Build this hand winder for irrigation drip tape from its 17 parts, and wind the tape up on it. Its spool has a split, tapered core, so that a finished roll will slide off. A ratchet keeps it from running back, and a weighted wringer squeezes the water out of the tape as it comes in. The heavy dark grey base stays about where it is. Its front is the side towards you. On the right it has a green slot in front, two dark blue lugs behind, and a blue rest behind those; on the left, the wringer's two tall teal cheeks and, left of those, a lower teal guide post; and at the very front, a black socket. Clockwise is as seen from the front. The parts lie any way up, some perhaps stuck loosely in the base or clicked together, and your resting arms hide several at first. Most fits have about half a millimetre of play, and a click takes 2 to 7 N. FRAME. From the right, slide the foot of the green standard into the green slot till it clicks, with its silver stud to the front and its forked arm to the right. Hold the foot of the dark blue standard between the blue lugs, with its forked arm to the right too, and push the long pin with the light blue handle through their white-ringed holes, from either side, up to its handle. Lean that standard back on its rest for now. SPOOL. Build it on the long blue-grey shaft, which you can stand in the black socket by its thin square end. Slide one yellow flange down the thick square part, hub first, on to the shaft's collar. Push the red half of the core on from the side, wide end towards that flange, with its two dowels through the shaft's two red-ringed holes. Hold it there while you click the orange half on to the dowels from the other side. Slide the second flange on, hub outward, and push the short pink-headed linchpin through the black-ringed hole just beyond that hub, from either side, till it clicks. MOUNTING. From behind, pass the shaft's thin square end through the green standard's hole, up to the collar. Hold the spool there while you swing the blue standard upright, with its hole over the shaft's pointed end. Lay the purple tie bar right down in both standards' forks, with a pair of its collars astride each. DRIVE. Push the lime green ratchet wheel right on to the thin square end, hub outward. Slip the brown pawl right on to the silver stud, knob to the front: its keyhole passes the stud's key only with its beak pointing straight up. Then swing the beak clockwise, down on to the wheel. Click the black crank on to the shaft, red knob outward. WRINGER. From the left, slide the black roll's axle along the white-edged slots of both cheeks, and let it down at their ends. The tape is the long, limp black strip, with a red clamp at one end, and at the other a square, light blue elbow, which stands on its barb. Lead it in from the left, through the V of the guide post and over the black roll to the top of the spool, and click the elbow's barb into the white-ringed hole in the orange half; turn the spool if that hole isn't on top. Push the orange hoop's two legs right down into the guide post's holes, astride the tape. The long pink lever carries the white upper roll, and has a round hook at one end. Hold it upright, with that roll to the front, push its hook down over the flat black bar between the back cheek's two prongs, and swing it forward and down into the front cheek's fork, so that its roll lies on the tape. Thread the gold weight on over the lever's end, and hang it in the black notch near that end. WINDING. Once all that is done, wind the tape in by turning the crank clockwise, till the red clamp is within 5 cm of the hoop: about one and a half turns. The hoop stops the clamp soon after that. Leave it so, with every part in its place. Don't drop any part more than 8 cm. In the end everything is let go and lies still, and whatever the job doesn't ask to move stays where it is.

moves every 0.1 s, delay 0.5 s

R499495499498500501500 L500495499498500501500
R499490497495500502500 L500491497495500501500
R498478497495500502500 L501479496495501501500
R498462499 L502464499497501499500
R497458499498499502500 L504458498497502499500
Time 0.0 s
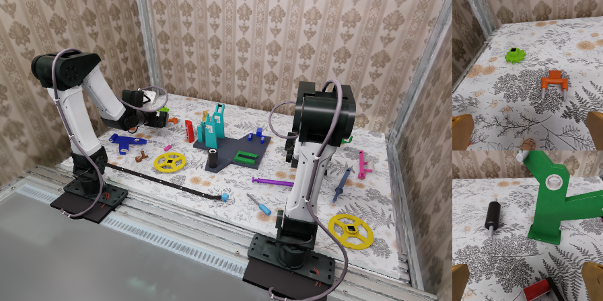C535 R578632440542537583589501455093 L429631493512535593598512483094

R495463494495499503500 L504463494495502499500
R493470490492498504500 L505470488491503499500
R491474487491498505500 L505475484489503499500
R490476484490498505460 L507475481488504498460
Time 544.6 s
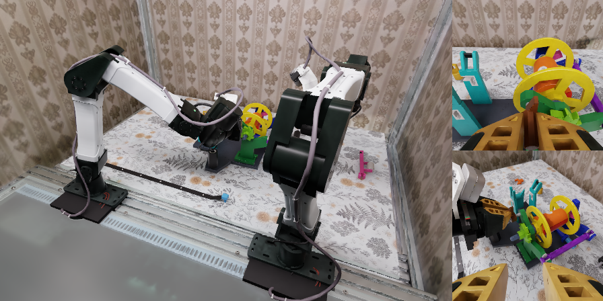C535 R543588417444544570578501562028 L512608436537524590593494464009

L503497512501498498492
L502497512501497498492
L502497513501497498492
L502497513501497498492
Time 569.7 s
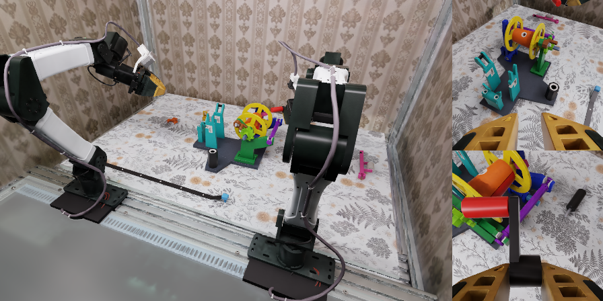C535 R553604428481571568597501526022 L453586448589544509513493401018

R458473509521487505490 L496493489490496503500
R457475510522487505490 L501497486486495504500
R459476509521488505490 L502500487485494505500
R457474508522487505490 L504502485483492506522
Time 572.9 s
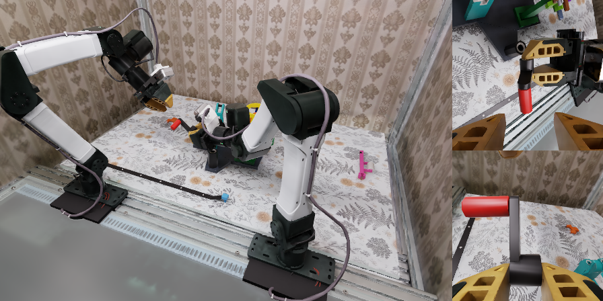C535 R475616434420517557554479582022 L459592431566575493560441446040

R496487499507497502490 L501504502
R496488499506497502490 L501503501
R497491499505498502490
R498494499503499501490
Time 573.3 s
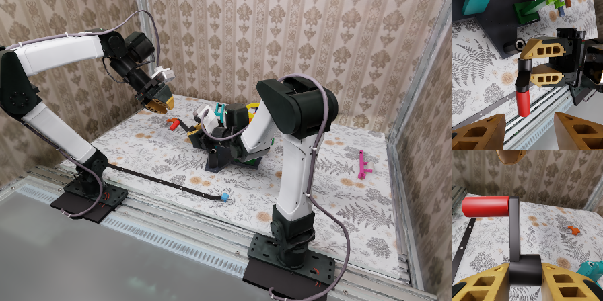C535 R474616434419517557553479582022 L460593430566575491561441447040

R499497500
hold
hold
hold
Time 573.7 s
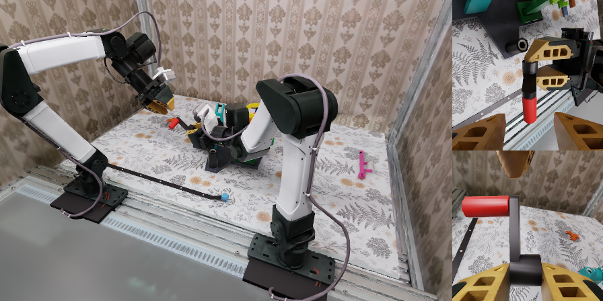C535 R474614434418513556552476582022 L460594430565576491562441448040

L503501500500500499500
L505502501
L508503502501500498500
L508503502
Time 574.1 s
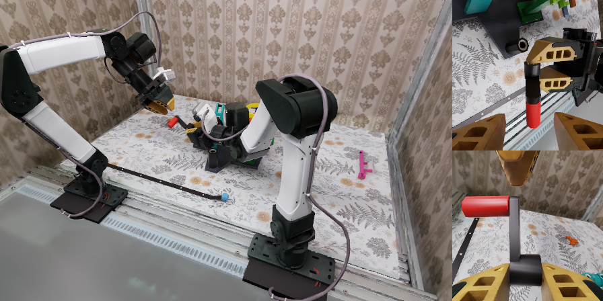C535 R473613434417511555551475582022 L460594430564576492562442448040

L508504501500500498500
L507503501
L507504502
L507505501
L506504501
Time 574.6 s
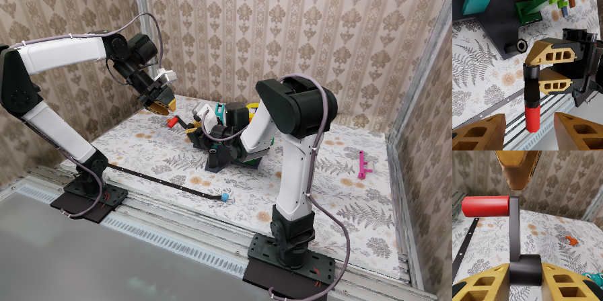C535 R473613434417511555551475582022 L461595430565576491561441447040

L506505501
L506505502
L506504502
L506504502
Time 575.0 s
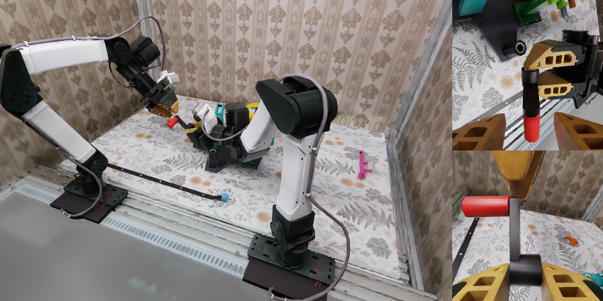C535 R473613434417511555551475582022 L463597430566575491561441447040

L507504502
L506505501
L506505501
L506505501
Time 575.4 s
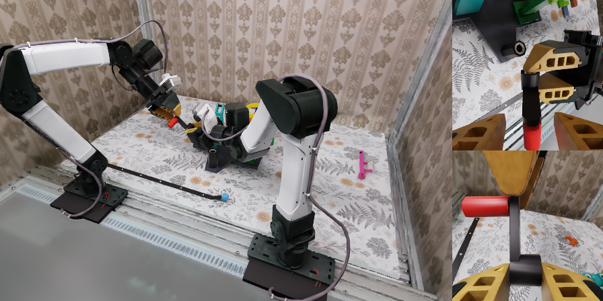C535 R473613434417511555551475582022 L465599430566575491561440447040

L506504502
L505505500
L505505499500500499500
L504504498
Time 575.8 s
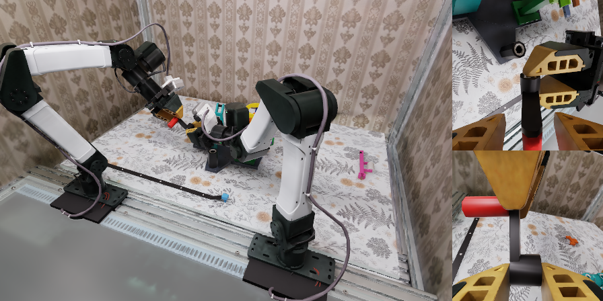C535 R473613434417511555551475582022 L466601429566575490561440447040

L503501500
L503499501
L502498502
L501498501
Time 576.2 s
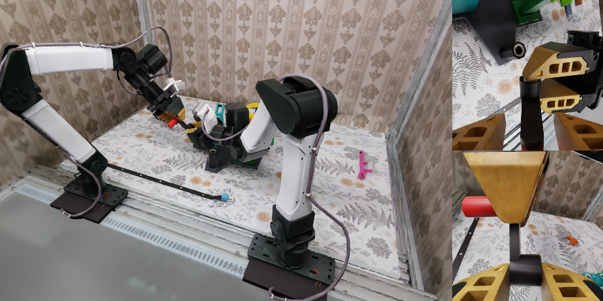C535 R473613434417511555551475582022 L467603429565575490561440447040

hold
hold
hold
hold
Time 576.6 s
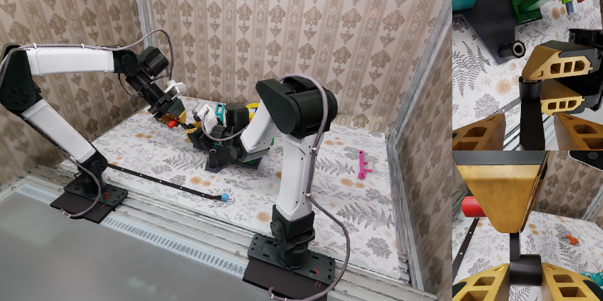C535 R473613434417512555551475582022 L468604428566575490560440448040

L500499501500500500461
L500499501500500500461
L500499500500500500481
L500499500500500500485
L500499500500500500485
L500499500500500500485
hold
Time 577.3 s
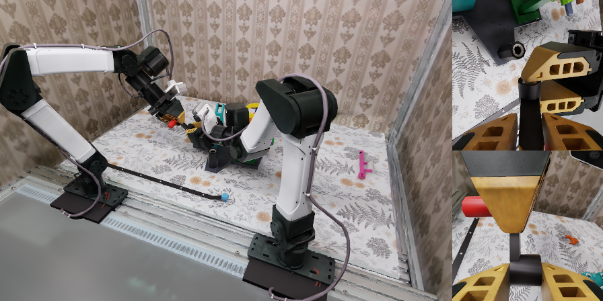C535 R473613434417512555551475582022 L468604429566575490560440448018

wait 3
R499498498500499500514
R499497495500498500510
R507497490500498500508
R514496486
R518497483
R516502485
R516507488497499499500
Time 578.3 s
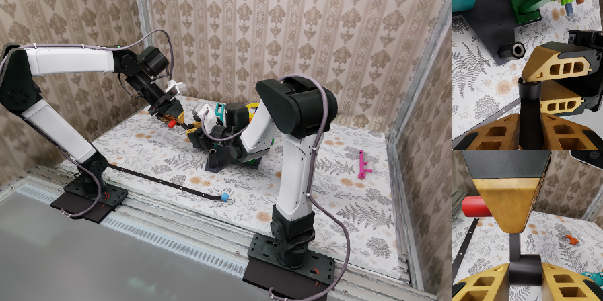C535 R473613434417512555551475582027 L468604429566575490560440448016

R514509489497499498500
R515509489497499499500
R514507490
R514507490
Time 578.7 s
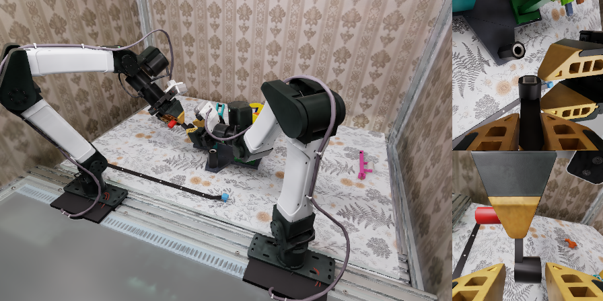C535 R475610431417509555551474582032 L468604429566575490560440448016

R513507490498500499500
R513506489
R510507491
R508508492
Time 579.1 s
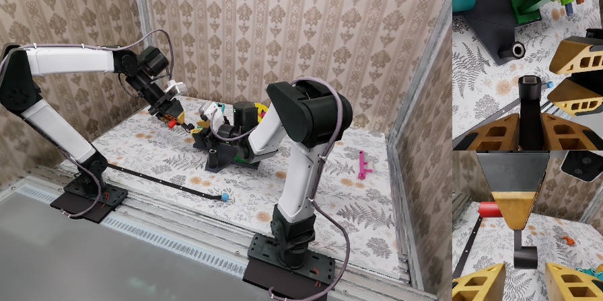C535 R479610430417510555551474582032 L468604429566575490560440448016

R506509493497499499500
R505510493497499499500
R505509494497499499500
R506509494
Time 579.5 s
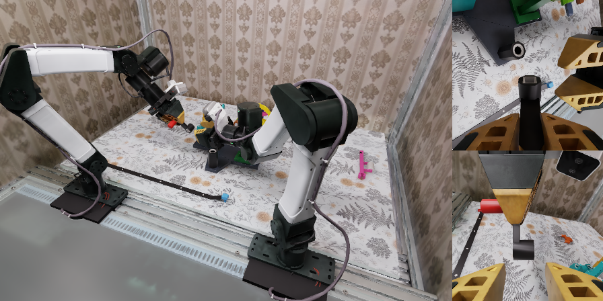C535 R481609429417509556552474581032 L468604429566575490560440447016

R504507495
R502504496
R500501498
hold
hold
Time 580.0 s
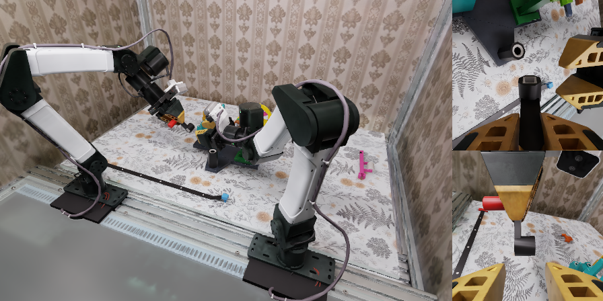C535 R482610428417510555552474582032 L468603429566574490560440447016

hold
hold
R511502491498499499500
R522504481495498498500
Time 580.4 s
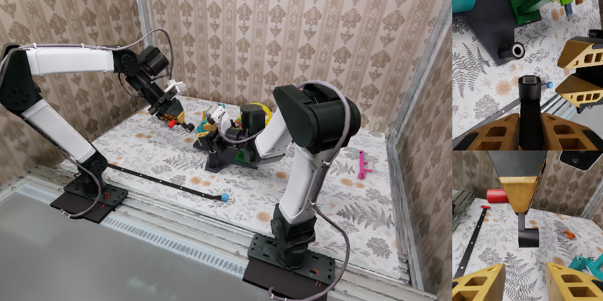C535 R483611427417511554551475583032 L468603429566575490560440447016

R533499478494499498500
R535496480493500498500
R524499486493500499500
R521503487490501499500
R522506489488502498500
R528501491487504498500 L498502499498500502490
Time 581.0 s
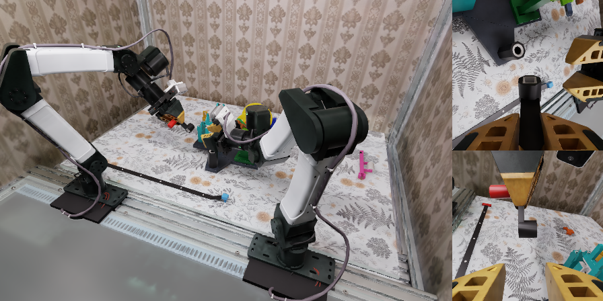C535 R488611424418513555551476582032 L468603429566575490560440447016

R529496493487505498500 L495504497497499504490
R526491494487504499500 L498490501499498503490
R525488495488503499500 L502475505501496501490
R517492495491501500500 L504474506502497500490
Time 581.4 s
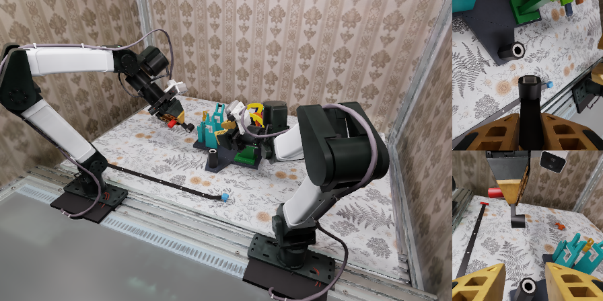C535 R498606421420514558554477581032 L468603429566575490560440447016

R516495495490501500500 L516481499500496501490
R517495495489502500500 L525492491497495504490
R516492497491502500500 L526497491496495505490
R515488497493502500500 L528504491495493505490
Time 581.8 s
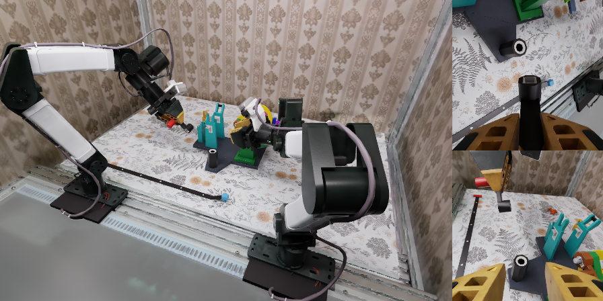C535 R509604419425521563561484578032 L468602429564576490562441449016

R513489495493501500500 L529511492495491506490
R516487495493502500500 L535517487495491506490
R510489496495501501500 L529511494497492503490
R510490496494501501500 L531509497498491502490
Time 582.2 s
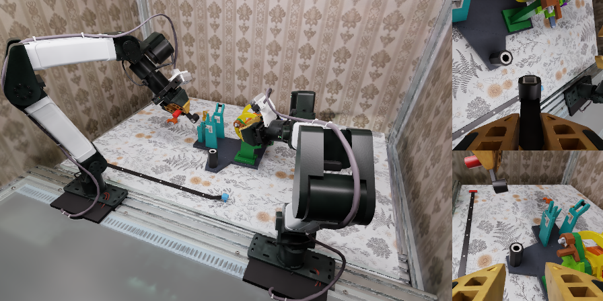C535 R517603418429528565565490576032 L474595428564576491563441449016

R511491495493501501500 L534508496498491502490
R516486497493502501500 L541512490497492503490
R511489498495500501500 L532511493498493501490
R511492498493500502500 L531512494497493503490
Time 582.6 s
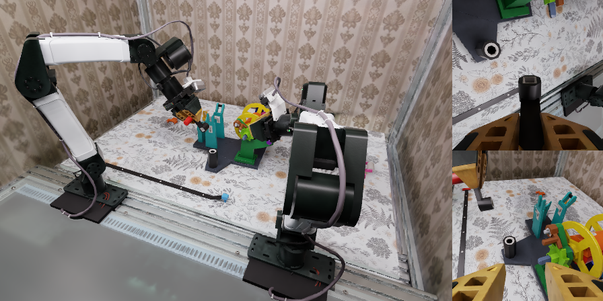C535 R523600418433532567569493572032 L482599422556582488570445455016

R513492497493501501500 L532512493496494504490
R518488499493503501500 L538516488495495505490
R512490499495501501500 L526515490496496504490
R510493498494501502500 L522512502498496503490
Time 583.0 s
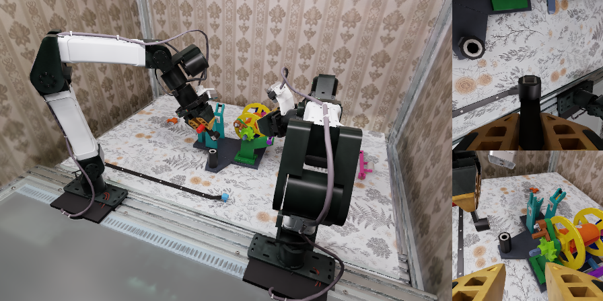C535 R529597417436535569572495569032 L492604417551585486576448461016

R509494498494500502500 L522505513500496501490
R511492499495501502500 L525504517500497500490
R508492500496500502500 L516507514500497502490
R505494499496500503500 L508509515500497502490
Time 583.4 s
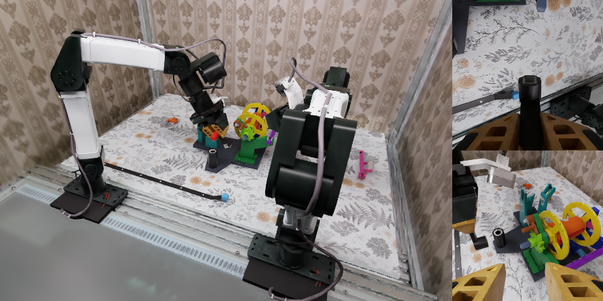C535 R535594417440539570575496566032 L501608414546587484581451467016

R504495500496499503500 L504506516500497502490
R505494501496500503500 L503505517
R504493501497499503500 L502505516
R503494501497499503500 L501506513
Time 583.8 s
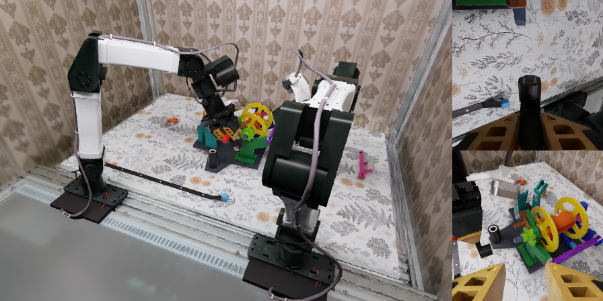C535 R539592417443542571577497564032 L509609414546587483581451469016

R503494501498500503500 L500506512
R504494502498500503500 L500506511501500501490
R504494502 L500506511
R502494502 L499506508
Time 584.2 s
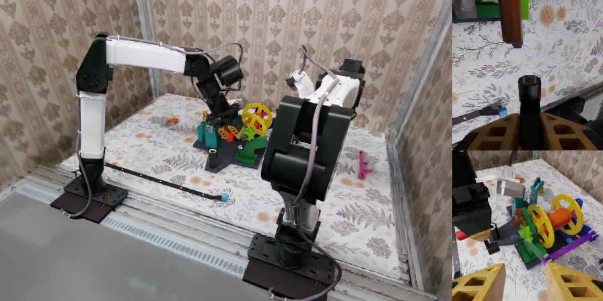C535 R541591417445543571578498562032 L512610418546587484582451471016

R500496502499499503500 L499506507
R498497502498498503500 L499505506
R499497502499498503500 L499505506
R499497502499498503500 L499505506
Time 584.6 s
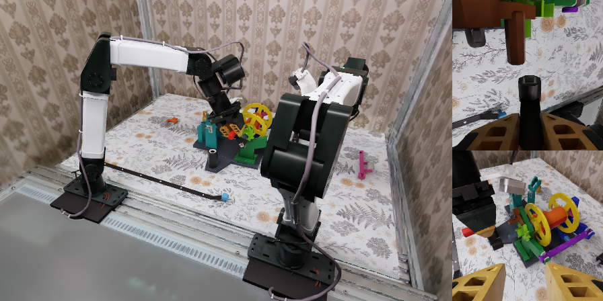C535 R543590417446544571579498561032 L512610420546587485583451472016

R498497501499499503500 L499505505
R498498500 L499503502
R499498500
hold
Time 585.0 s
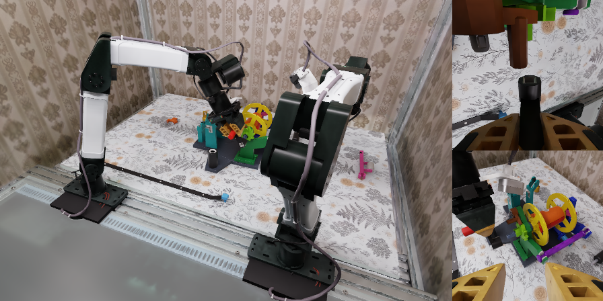C535 R544590417446544572579498561032 L512610421546587485583452472016

hold
hold
hold
L500500500
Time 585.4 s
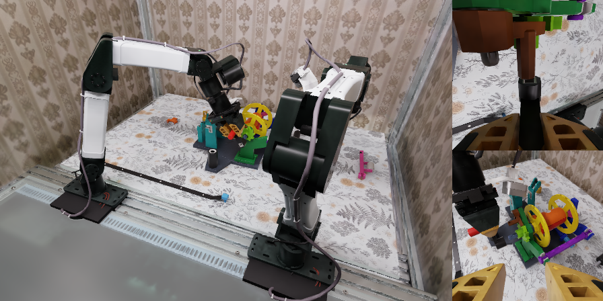C535 R543589417444544571579500562032 L512611422546588486583452471016

L499500500498501500490
L499500503
L500501505498500500490
L500500502
hold
L502497498
L502497499
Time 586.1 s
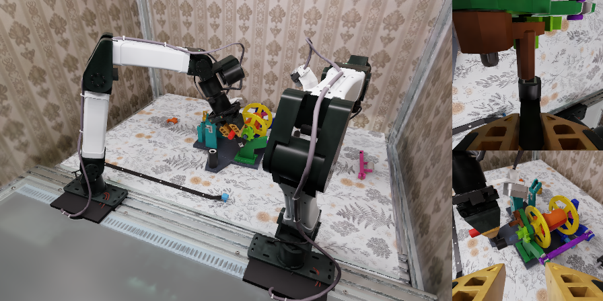C535 R543589417444544570578500562032 L512611423546588486583452471016

L503497501
L503498502
L502499504
L502499504
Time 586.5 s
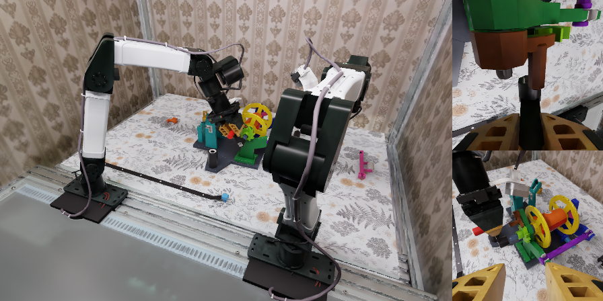C535 R543589417444544570578501562032 L512612424545588486583453472016

L501499502
hold
hold
hold
